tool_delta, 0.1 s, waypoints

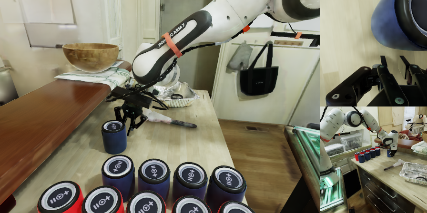R -123 407 572, -27 93 -23, -95 -22 23, 22. Camera 440, 2 45 89, 100 -4 0

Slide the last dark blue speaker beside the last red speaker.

R526509518499502498499
